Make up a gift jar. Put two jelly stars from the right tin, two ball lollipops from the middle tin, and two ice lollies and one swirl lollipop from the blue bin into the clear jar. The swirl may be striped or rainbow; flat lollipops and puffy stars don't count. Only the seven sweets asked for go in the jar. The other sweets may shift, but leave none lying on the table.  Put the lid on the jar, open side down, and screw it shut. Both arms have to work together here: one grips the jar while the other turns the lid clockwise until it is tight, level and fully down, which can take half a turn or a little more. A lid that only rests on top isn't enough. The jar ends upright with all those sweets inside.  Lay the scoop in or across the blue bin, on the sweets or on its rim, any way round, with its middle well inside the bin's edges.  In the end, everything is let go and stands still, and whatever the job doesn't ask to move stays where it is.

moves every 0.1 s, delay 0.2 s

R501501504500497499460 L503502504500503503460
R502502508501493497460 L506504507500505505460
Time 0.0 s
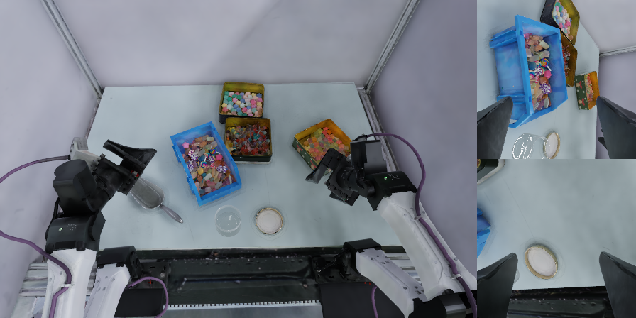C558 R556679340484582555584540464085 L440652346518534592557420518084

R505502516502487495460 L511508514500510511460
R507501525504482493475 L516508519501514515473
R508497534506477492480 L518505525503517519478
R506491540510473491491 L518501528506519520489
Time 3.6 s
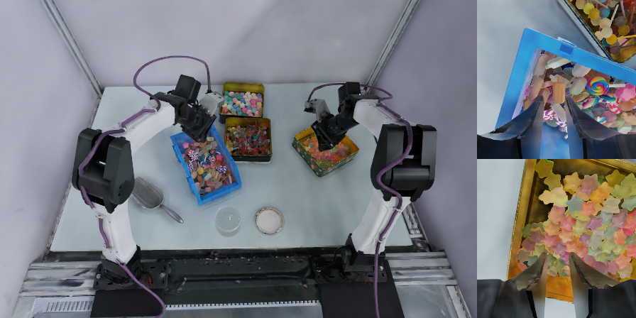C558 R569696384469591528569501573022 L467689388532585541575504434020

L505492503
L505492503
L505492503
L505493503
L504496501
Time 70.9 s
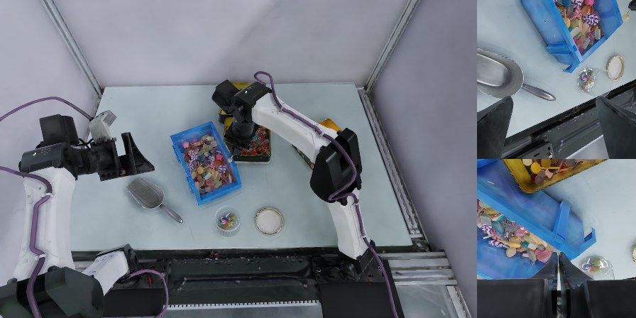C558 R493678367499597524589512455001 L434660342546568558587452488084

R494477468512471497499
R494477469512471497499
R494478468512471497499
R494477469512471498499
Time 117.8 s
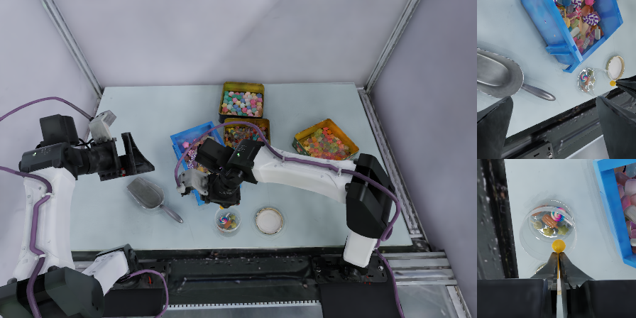C558 R487683323461592497494501600001 L434660342546568558587452488084

R503501495505503500499
R503500495505502500499
R504499497505502500499
R504497500505502500499
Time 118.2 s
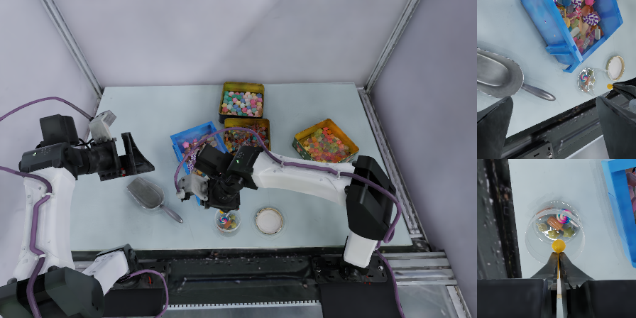C558 R487686320461592497494500600001 L434660342546568558587452488084

R504495503505503500499
R505495503504502500499
R505495503504502500499
R505495503504502500499
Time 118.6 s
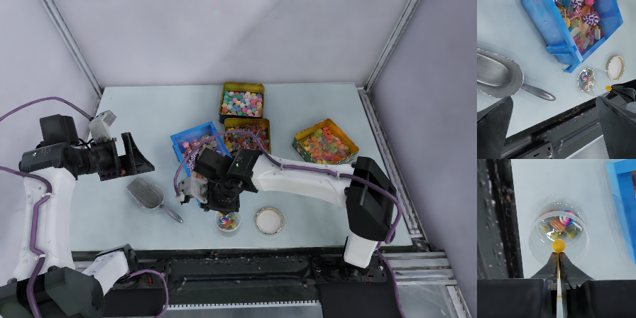C558 R487686319461592498494500600001 L434660342546568558587452488084

R504495502504502500499
R503497501503501500499
hold
R501502500
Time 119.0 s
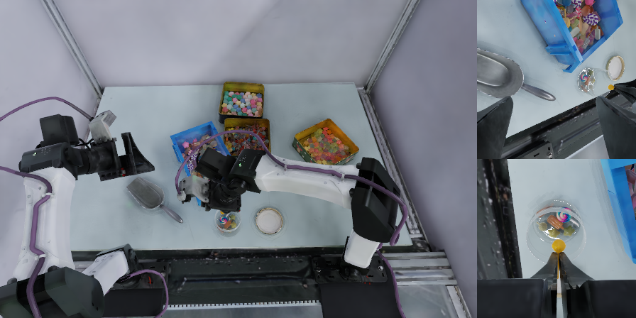C558 R488685320461592501496497600001 L434660342546568558587452488084

R501502500
hold
hold
R499511498
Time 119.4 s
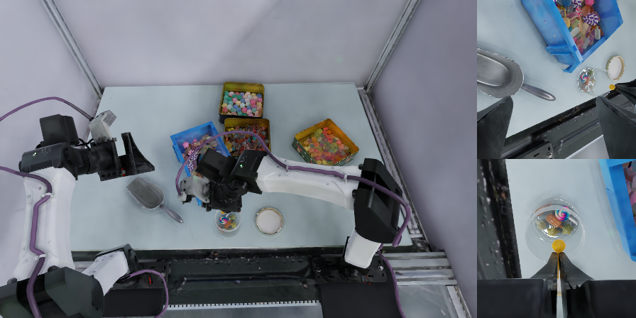C558 R488685320461592502496496600001 L434660342546568558587452488084

R498522495
R499532495
R497536497
R495534501
R493534503
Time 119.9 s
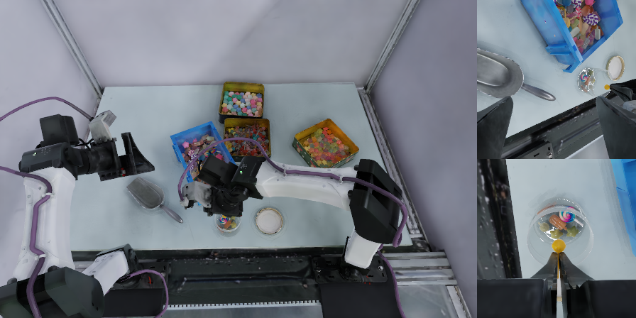C558 R490690318462592502495497600001 L434660342546568558587452488084

R493526503
R495517503
R495509503
R496506502
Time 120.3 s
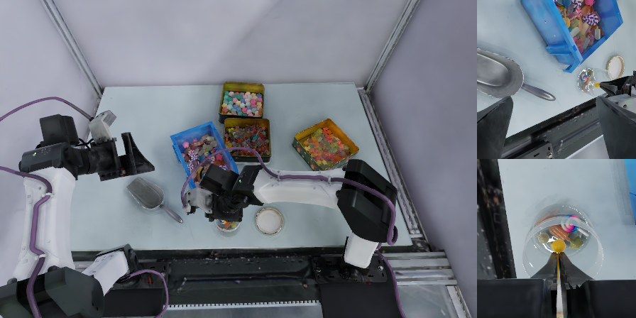C558 R489698318461592502496496600001 L434660342546568558587452488084

R499507501
R500507500
R500507500499500498514
R501506500499500499511
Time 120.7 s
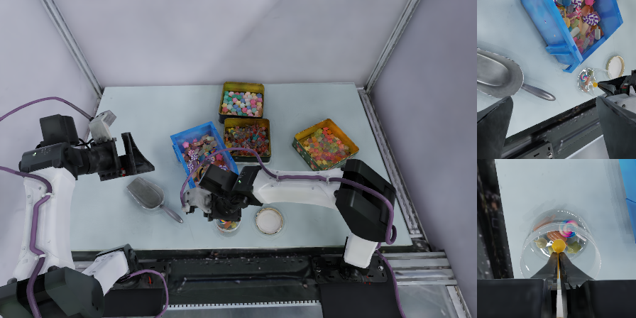C558 R488699319460591502496495600001 L434660342546568558587452488084

R500502500499500499509
hold
hold
hold
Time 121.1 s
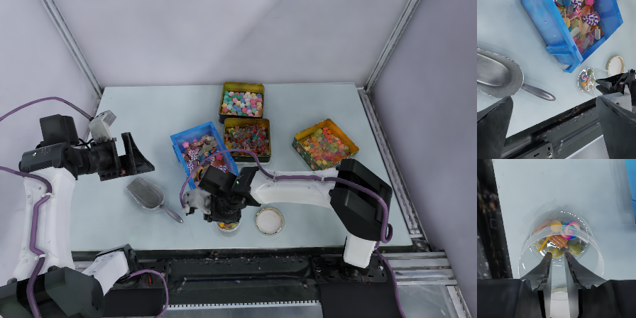C558 R488701319461592502496496600012 L434660342546568558587452488084

R500487500
R501476500
R501465501499504499500
R501456501499508499500
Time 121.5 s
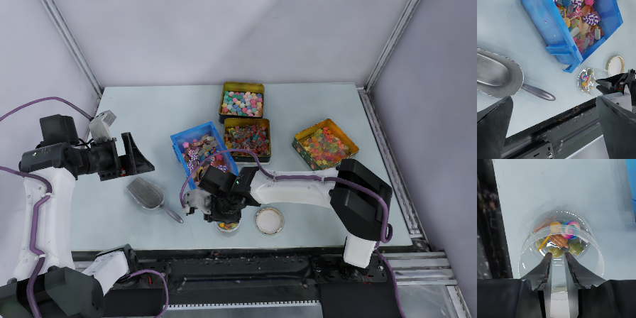C558 R488701319461592502496496600012 L434660342546568558587452488084

R503451501498515497500
R507450500497520495500
R515457500496524493514
R523466500495527491514
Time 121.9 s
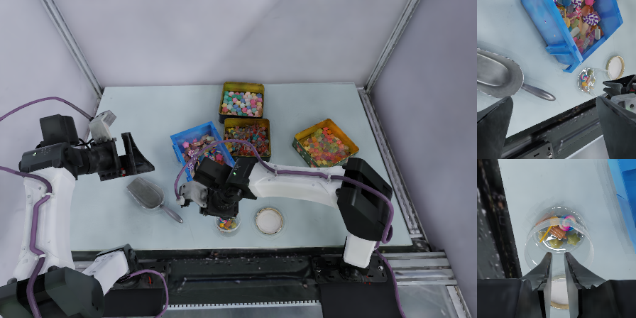C558 R487691320463593503503498600012 L434660342546568558587452488084

R536482501494528489510
R543491503494528489500
R547496507495529490500
R550498509496529491500
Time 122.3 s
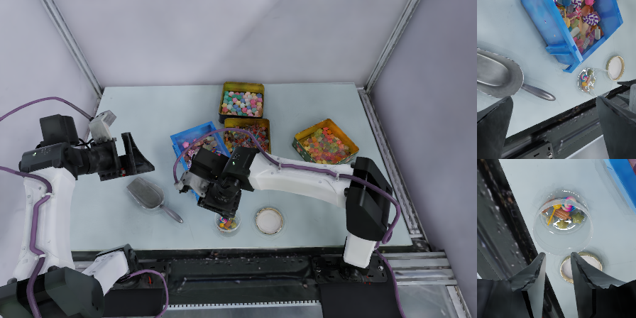C558 R490684319471596505525503597026 L434660342546568558587452488084

R552501507496529490500
R551503506496528490500
R550504506496528490500
R550505505496528490500
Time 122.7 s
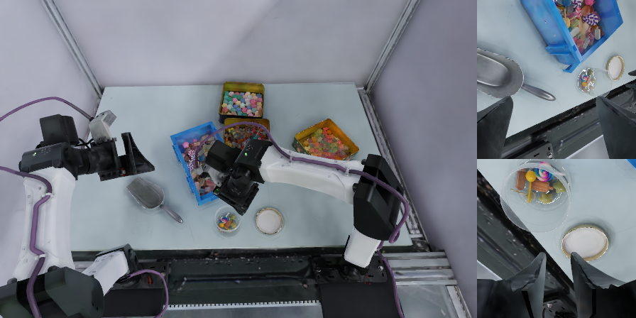C558 R501685322481598506550504586026 L434660342546568558587452488084

R549505505496528490500
R549505505496527490500
R546507504496526490500
R543509502496526490500
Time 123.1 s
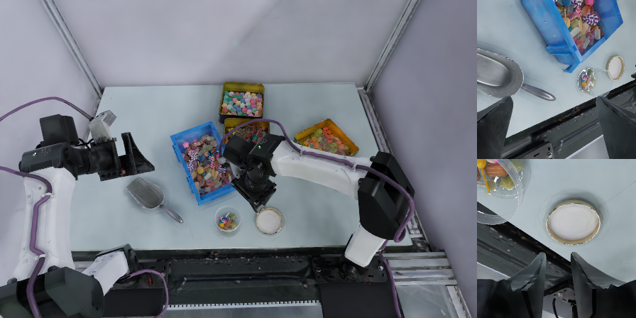C558 R513688325491600505572503570026 L434660342546568558587452488084

R536513500497519492500
R529515499498512494500
R523514499500506496500
R517511502501504498500
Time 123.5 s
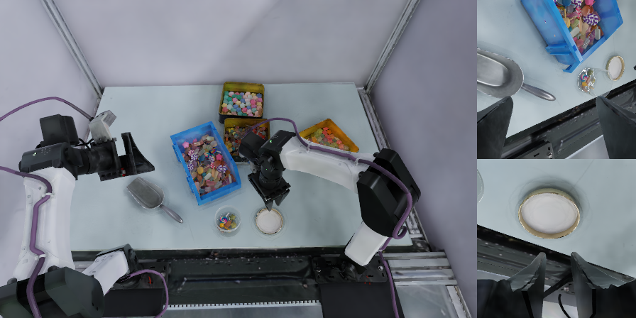C558 R523693327500600501586499552026 L434660342546568558587452488084

R512509503502502499500
R510508503503502500500
R509508502
R510508501
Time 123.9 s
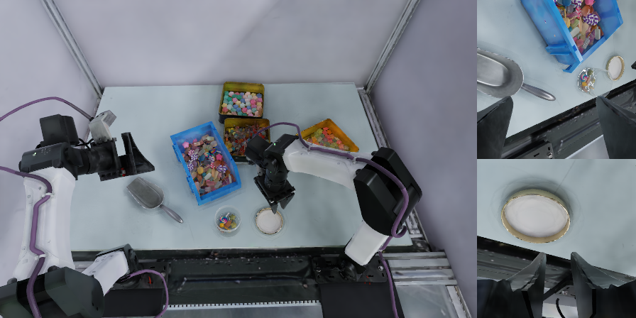C558 R526697327502600500588498548026 L434660342546568558587452488084

R509506503
R509506503
R509504502
R509502501
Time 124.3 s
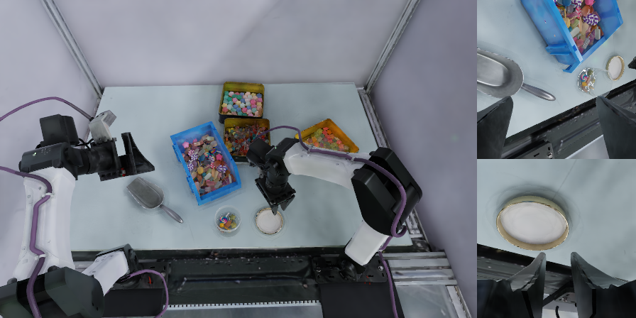C558 R527700327501600501588499547026 L434660342546568558587452488084

R509500501
R509499500
R509499500
R509499500
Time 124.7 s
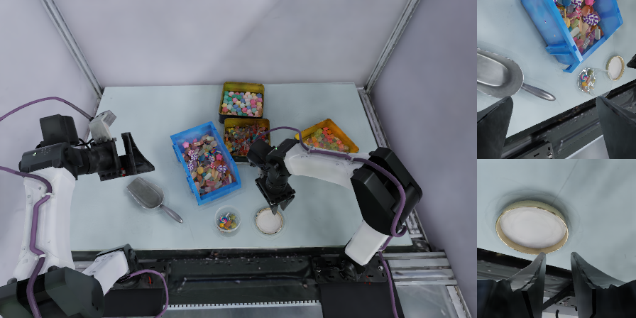C558 R527701328500600501588499547026 L434660342546568558587452488084

R508499500
R506498500
R504497499
R502497499
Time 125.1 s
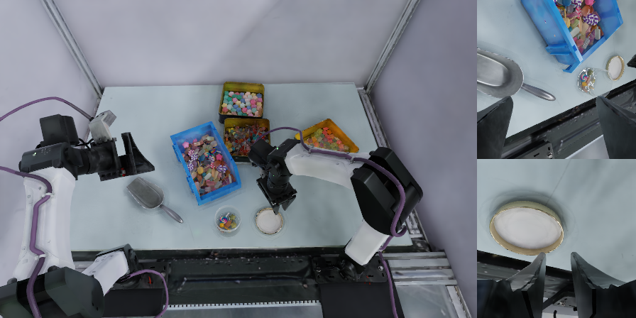C558 R528702328502600501588498547026 L434660342546568558587452488084

R502499498
R502500498
R501501498
hold
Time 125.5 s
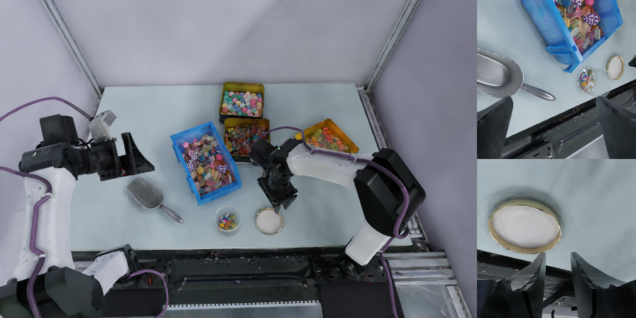C558 R529701328502600503588497547026 L434660342546568558587452488084

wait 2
R500511500
R500521500
R500527500
R498529503
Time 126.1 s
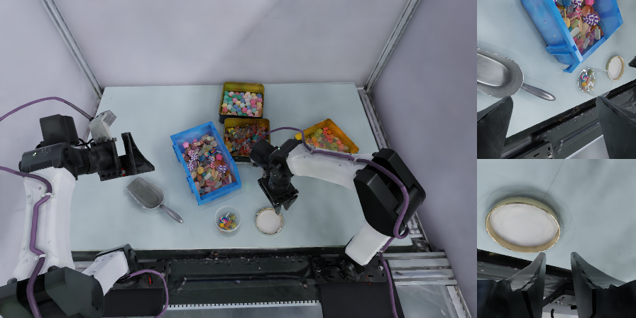C558 R529701328502600502588497547026 L434660342546568558587452488084

R495525506
R494521507
R494515507
R495511505
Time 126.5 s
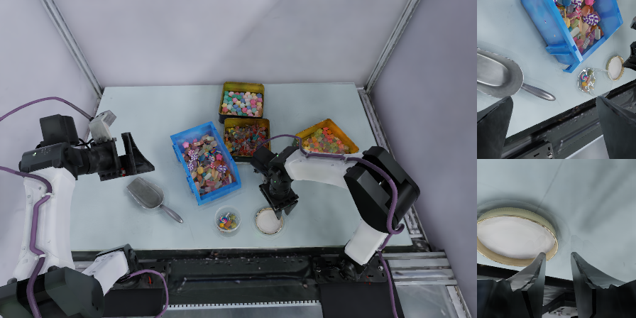C558 R531708327504600501588496547026 L434660342546568558587452488084

R496508504
R497506503
R498506503
R498506502
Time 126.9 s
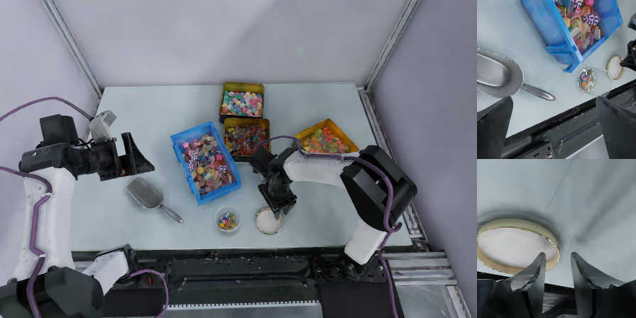C558 R530710327503600502588497547026 L434660342546568558587452488084

R498506502499500500474
R499504501499500500474
R499501501500500500484
hold
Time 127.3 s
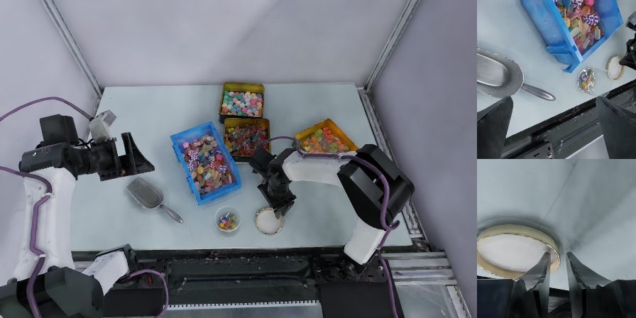C558 R530711328503600502588497547016 L434660342546568558587452488084

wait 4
R499491501
R499481501
R501467503501498503497
R503453506503497506497
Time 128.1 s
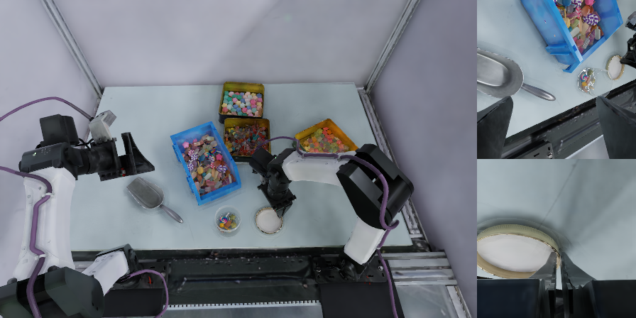C558 R530711328503600502588497547003 L434660342546568558587452488084

R503457505503497507497
R500452505504496509497
R499451504504494510497
R498447504503493512497
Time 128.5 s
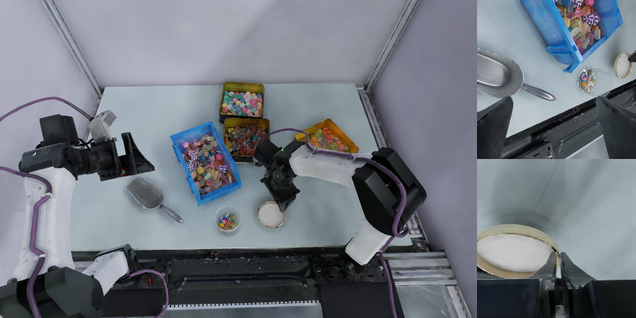C558 R531704330501600504588498548003 L434660342546568558587452488084

R494449504506491517497
R491456503508489521497
R486465500509487523497
R483470500509487524497
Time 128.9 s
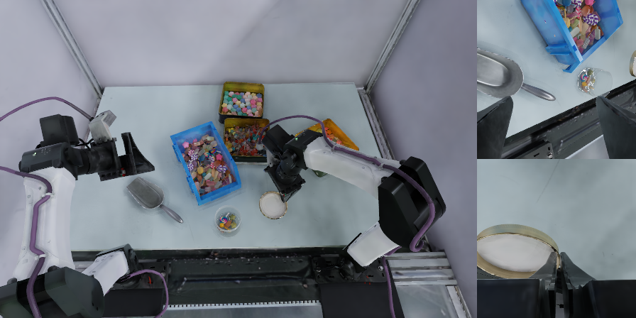C558 R531692333491599509586503551003 L434660342546568558587452488084

R479475501509486525497 L507500501499500497500
R475476502510486526497 L513500502497501493500
R472475504511485527497 L526499504496503487500
R470473505512485528497 L535499506494505481500
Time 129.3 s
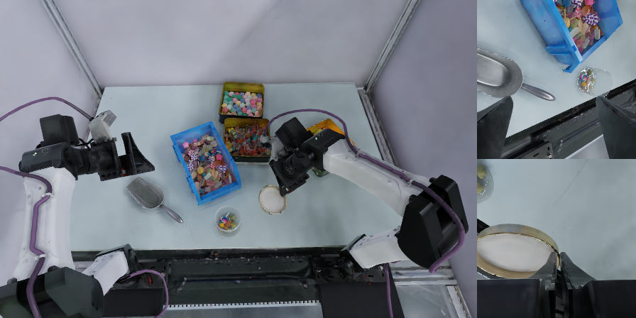C558 R529684335471594515579515559003 L434660342546568558587452488084

R469471506513485528497 L544499507493506476500
R469471507513485529497 L547498507492505473500
R469470506514485529497 L549496508493505472500
R469468506514485530497 L549493509493505471500
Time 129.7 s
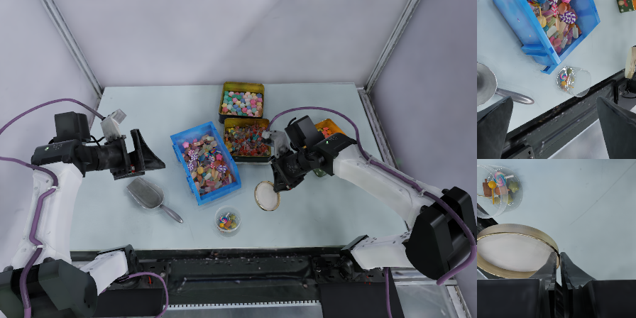C558 R522679336448583518567527570003 L444660343558563551578438488084

R468466506515485530497 L549491510494505471500
R468464506516484531497 L549490510494505471500
R468463506516484531497 L548489510494505471500
R469461505516484531497 L548487510494505470500
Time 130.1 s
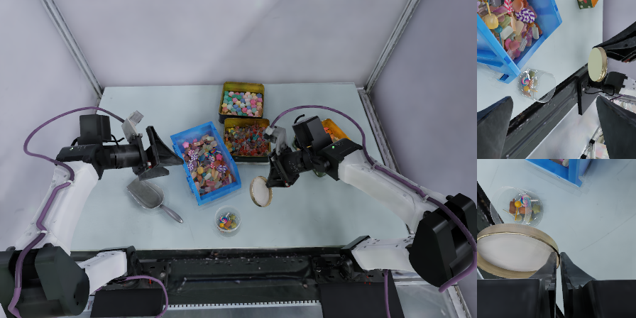C558 R516675338429568518553534578003 L459661344575551543559420492084

R469460504517484531497 L547487510495505470500
R469460504517484531497 L546487508496506470500
R476466501513487524497 L532484507499504478500
R477468501512488523497 L528483504501504479500
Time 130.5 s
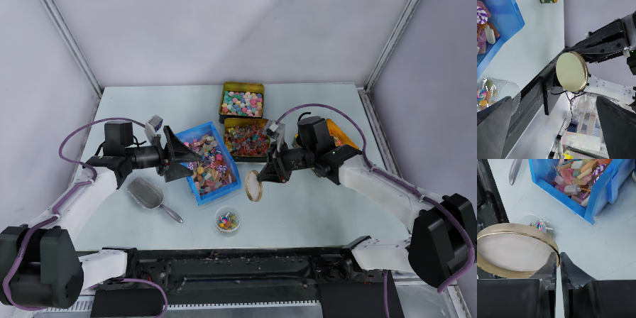C558 R509670341413547516536536586003 L473661346587534535536407499084

R479471501511488521497 L524482502502503481500
R480475500510489520497 L525489498502503482500
R480477500509489519497 L521493497501503485500
R481476499509490518497 L515490498503502487500
